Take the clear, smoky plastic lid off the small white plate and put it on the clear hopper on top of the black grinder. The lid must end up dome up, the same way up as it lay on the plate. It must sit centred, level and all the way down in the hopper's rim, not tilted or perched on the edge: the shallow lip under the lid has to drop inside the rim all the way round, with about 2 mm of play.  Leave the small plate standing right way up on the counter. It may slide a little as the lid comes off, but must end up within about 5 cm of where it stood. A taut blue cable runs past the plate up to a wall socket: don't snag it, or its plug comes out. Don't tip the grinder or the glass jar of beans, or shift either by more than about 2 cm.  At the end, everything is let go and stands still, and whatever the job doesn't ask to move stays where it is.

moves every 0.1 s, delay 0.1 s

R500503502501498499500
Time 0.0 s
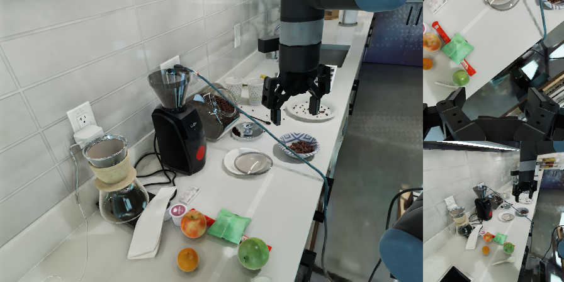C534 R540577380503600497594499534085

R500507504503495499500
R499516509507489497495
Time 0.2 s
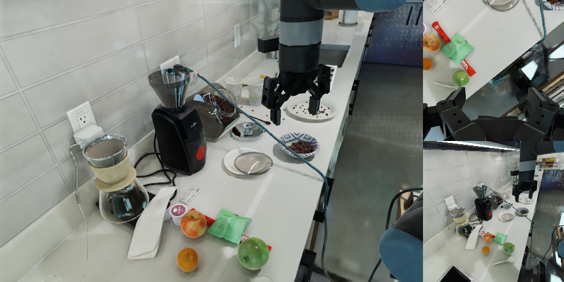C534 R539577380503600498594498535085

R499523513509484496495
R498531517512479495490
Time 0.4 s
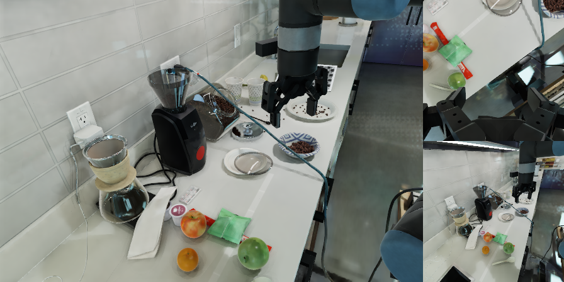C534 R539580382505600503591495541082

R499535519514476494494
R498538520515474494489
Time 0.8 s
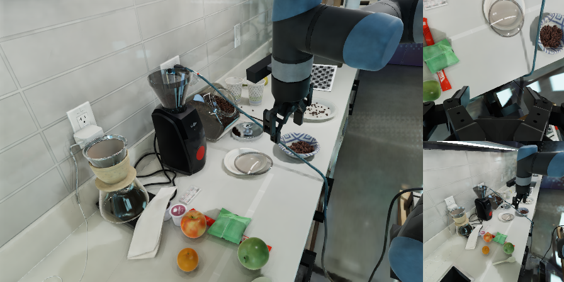C534 R538592390507597523574479564071

R498538520515474493495
R499538520515474493490
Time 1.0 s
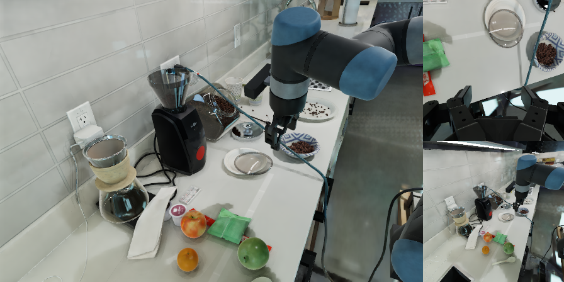C534 R538598394507594533562470573066

R498538520515474494495
R498538520515474493489
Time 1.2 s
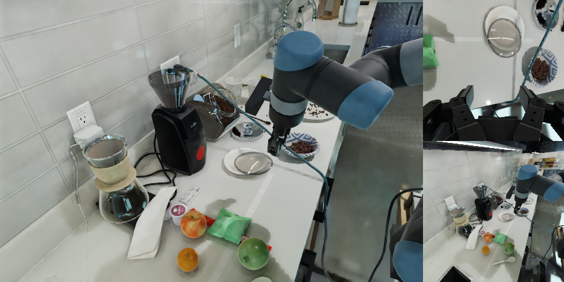C534 R537604398504590543548460578061

R498538519515474493494
R499538520515475493489
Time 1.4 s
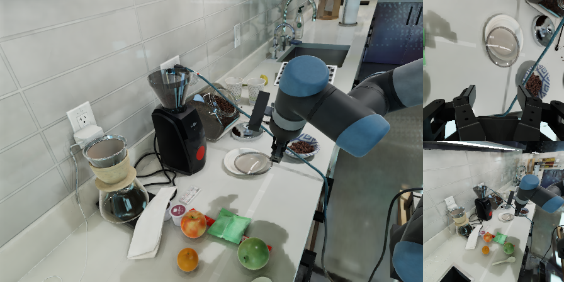C534 R536611402499585553533451580055

R499538520515475494494
R499537520515475493489
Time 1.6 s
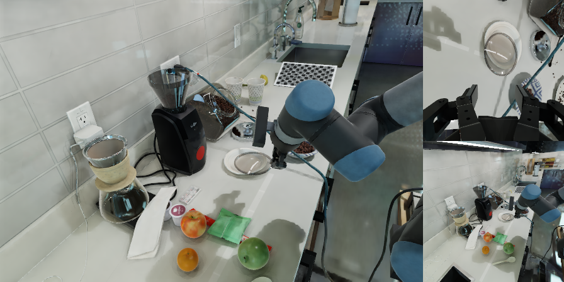C534 R535619407491578562515439578047

R498538519515474493495
R499535518514476493491
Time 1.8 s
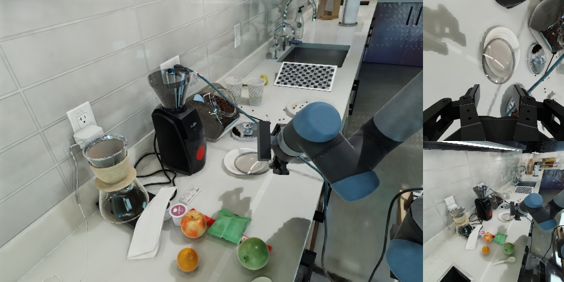C534 R535624409486573566504433574044

R499533516512478494500
R499526513510483495493
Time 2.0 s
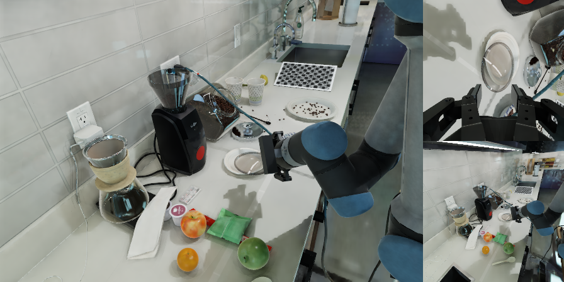C534 R534630413478568570490427567040

R499522510508486496500
R500515506505491498500
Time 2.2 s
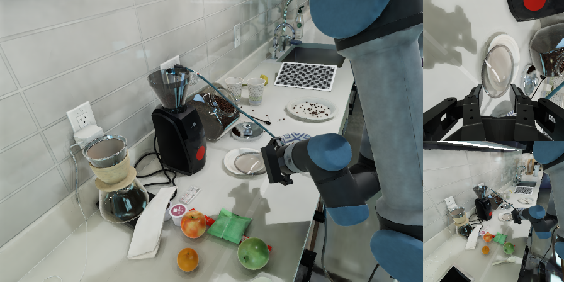C534 R534634416472564572481423561036

R501511504503494498500
R501506501
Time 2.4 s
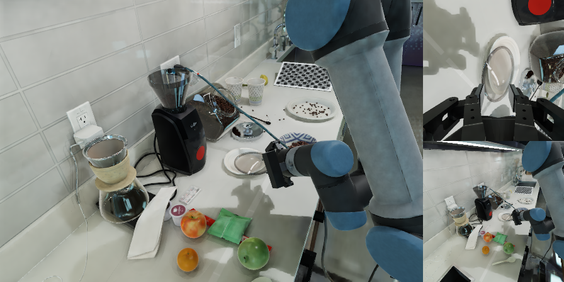C534 R534636417469561572477421557035

R501503500
R501501499
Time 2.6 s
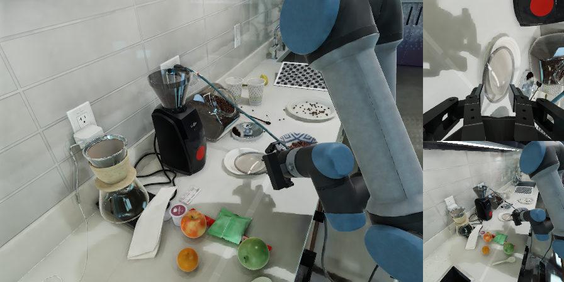C534 R534637417468561573475421556035

hold
R501501499
R501501499
hold
R501505502
R501510506
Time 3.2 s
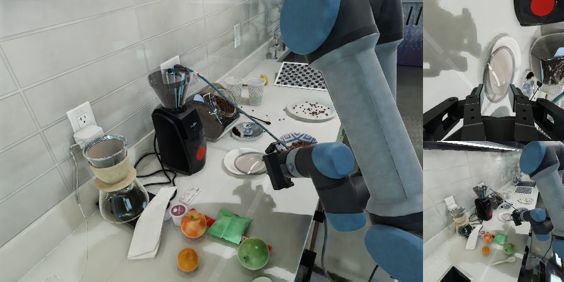C534 R534637417468561572475421556035

R500517512
R499521516
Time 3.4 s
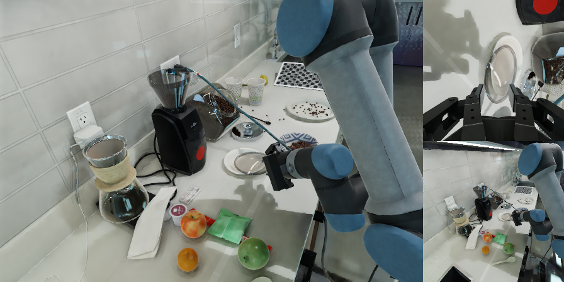C534 R534640418468561572475421556035

R498520516
R497516514
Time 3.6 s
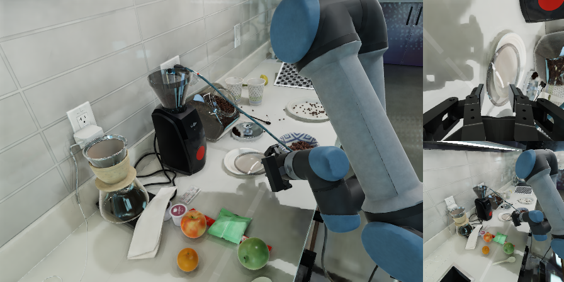C534 R534643421468562572475421556035

R496510511
R496508510
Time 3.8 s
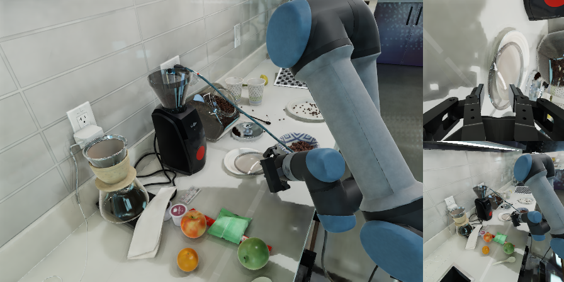C534 R533646424468562572475421556035

R497505506
R498504504
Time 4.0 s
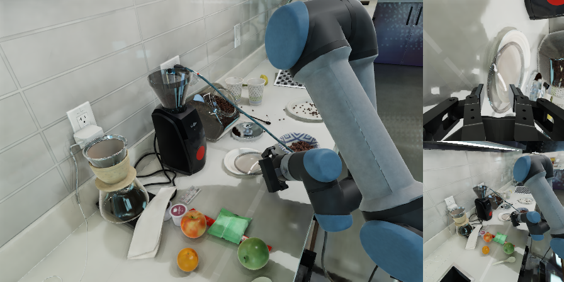C534 R532647425468561572475421556035

R499502502
hold
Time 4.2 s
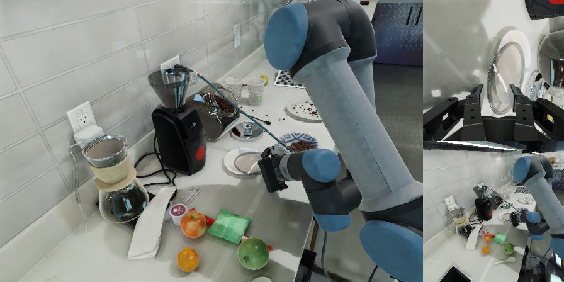C534 R532648426468561572475421556035

R500501500500500500465
R500500500500500500465
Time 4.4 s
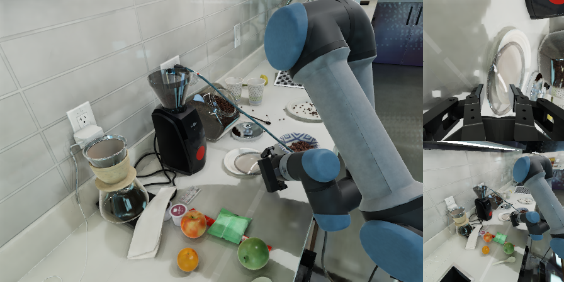C534 R532648426468561572475421556034

R500500500500500500466
R500500500500500500479
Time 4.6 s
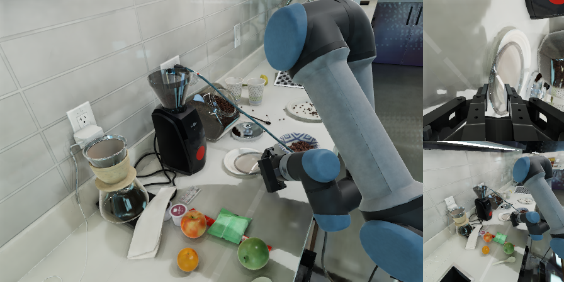C534 R532648426468561572475421556021

R500500500500500500479
R500500500500500500479
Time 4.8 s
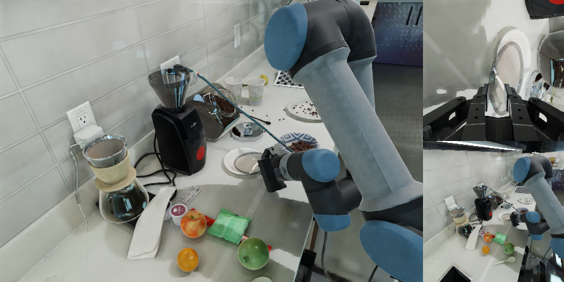C534 R532648426468561572475421556021

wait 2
R500497500
R500494501501500501490
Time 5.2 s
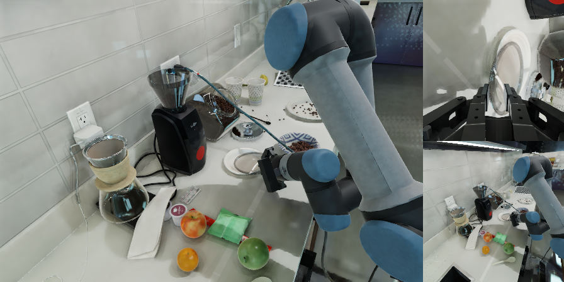C534 R532648426468561572475421556020

R499486502503500502490
R499480502505500502490
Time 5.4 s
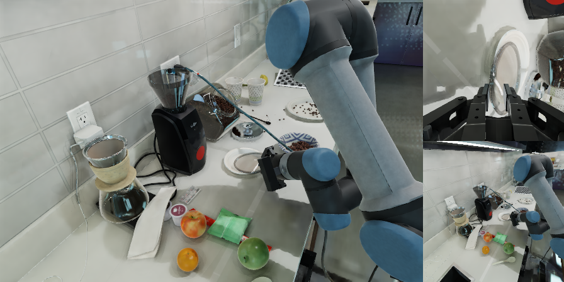C534 R532646426468561573476420555019

R498472500507500503482
R497468498509500504484
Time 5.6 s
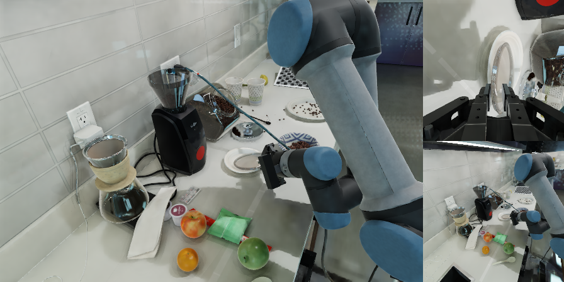C534 R532643427467558575477418553015

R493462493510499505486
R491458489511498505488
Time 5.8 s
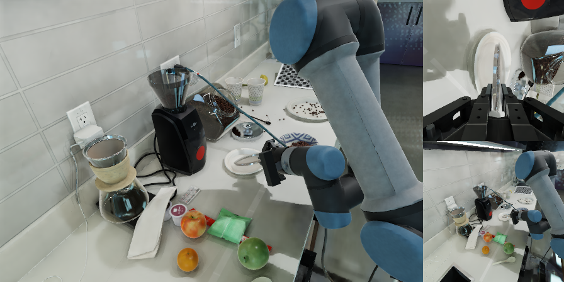C534 R531637426466553578479415548010

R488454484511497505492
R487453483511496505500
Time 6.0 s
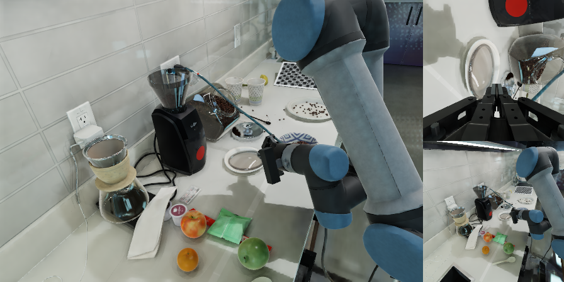C534 R529630424463546581481411542001

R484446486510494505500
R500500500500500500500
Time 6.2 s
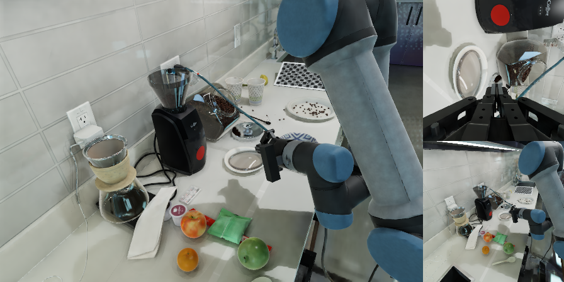C534 R527621422460540582482408536001

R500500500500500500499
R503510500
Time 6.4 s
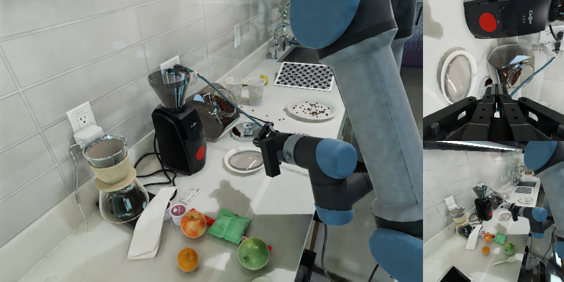C534 R527623422461542582482409537001

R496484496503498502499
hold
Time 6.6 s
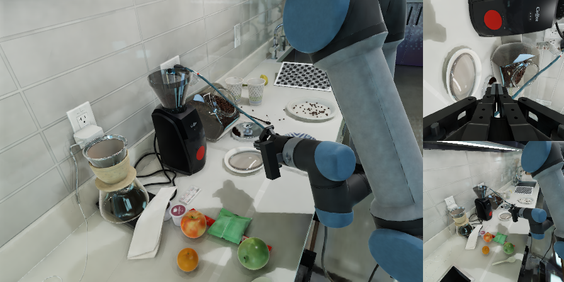C534 R526619421459539582483408535001

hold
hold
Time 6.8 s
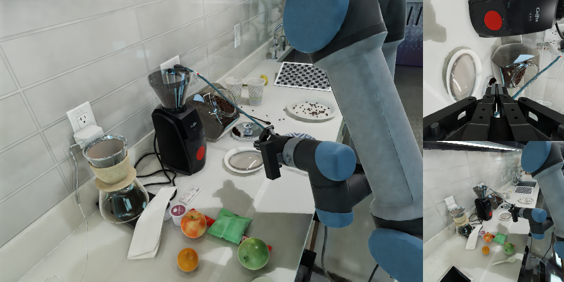C534 R526619421459539582483408535001

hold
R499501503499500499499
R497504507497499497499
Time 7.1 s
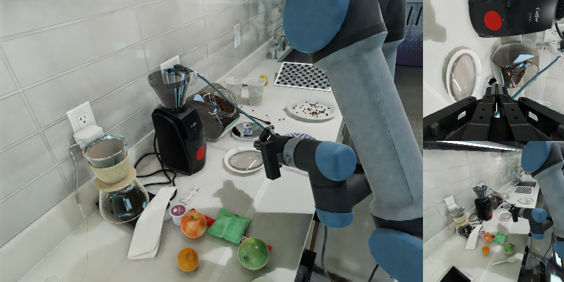C534 R526619421459539582482408535001

R493510517492497494499
R490515525488495492499
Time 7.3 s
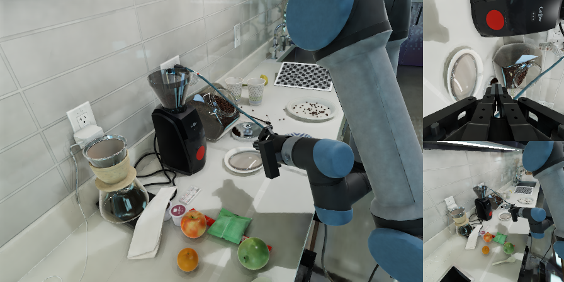C534 R525621423459544580479410538001

R487519533484494490499
R486521535483493489499
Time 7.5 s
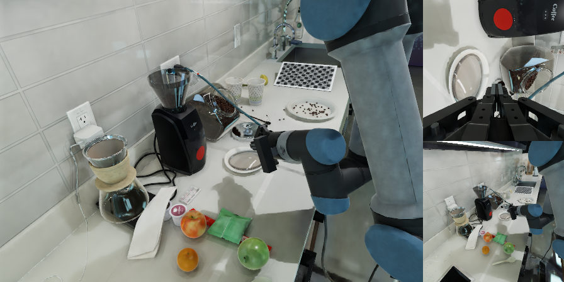C534 R524624427459552575474414544001

R485521536482493489499
R485521536483493489499
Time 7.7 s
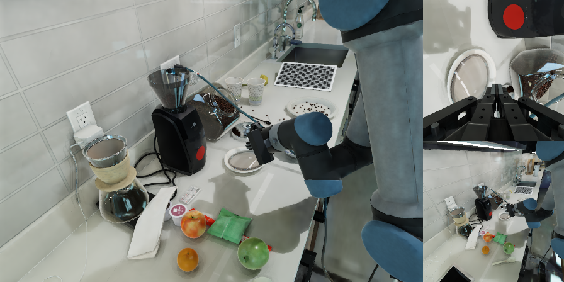C534 R521628434460563567465422552001

R485521536483493489499
R486521537483493488499
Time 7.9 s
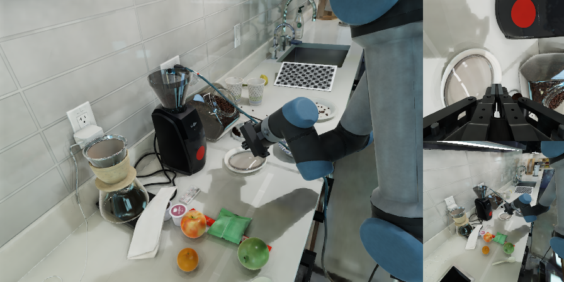C534 R518633440462573557458431559001

R487520534483493489499
R487520532484493490499
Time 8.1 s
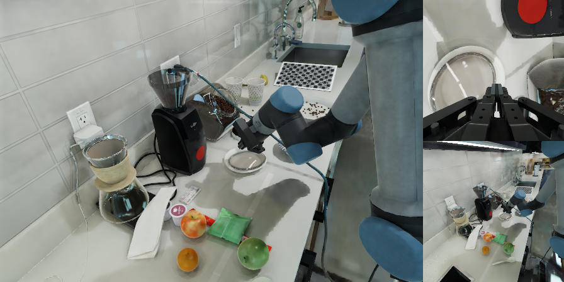C534 R515638448467583545448444565001

R489518523490496494499
R491516517496499498499
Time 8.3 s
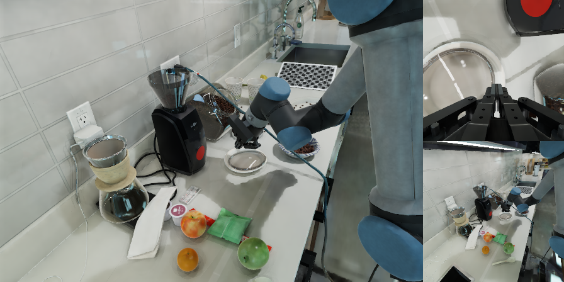C534 R514640451469587538444451567001

R493514511
R493515510
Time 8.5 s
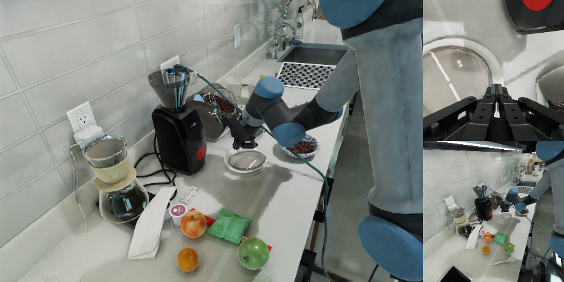C534 R512643454470588536444453568001

R494514507
R495512505
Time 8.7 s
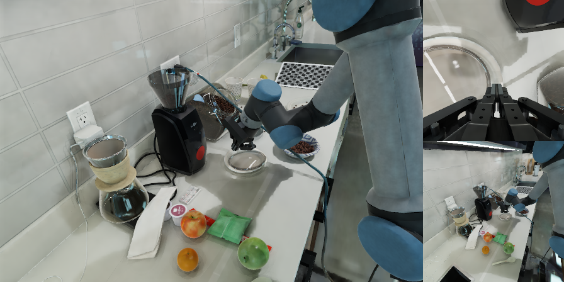C534 R511646456470588536444453568001

R497509503500499499499
R498507501499499498499
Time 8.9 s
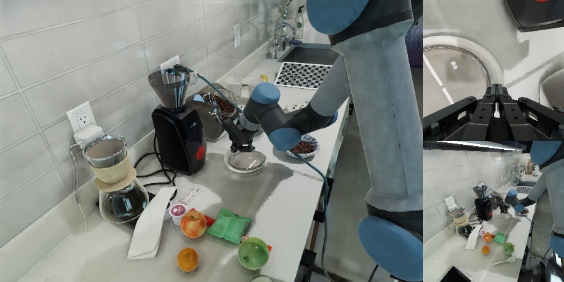C534 R511648457470588536444453568001

R500504499496500496499
R501503497493500495499
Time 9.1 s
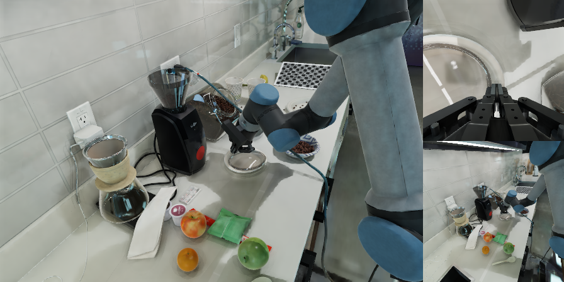C534 R511649457471589535443454568001

R501501497492500494499
R501501496493499493499
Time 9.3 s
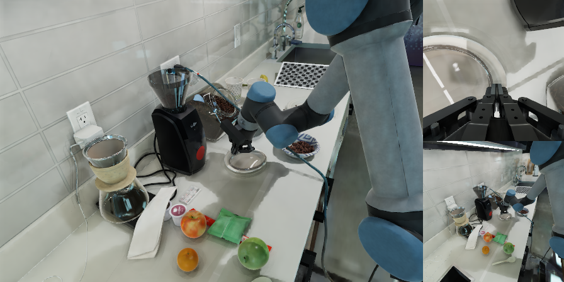C534 R511650456475592530441461571001

R502501496492500493499
R503502495492500493499
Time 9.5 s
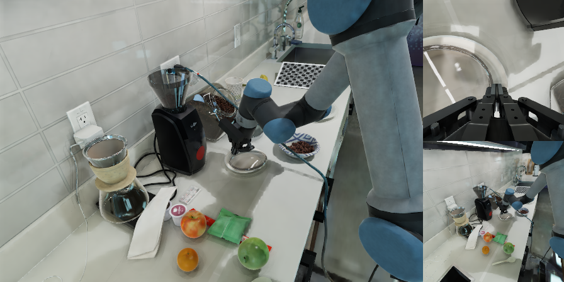C534 R511650456478594527440465572001

R502502496492500494499
R502502496494500495499
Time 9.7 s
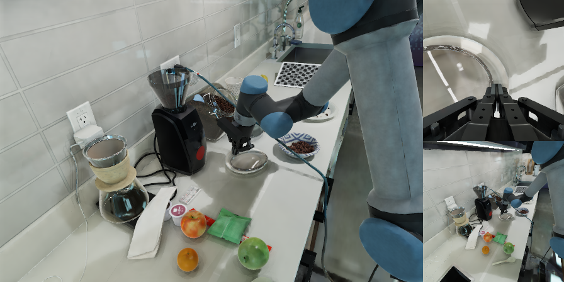C534 R512650455482596522439471574001

R502502496494500495514
R502502496495500495500
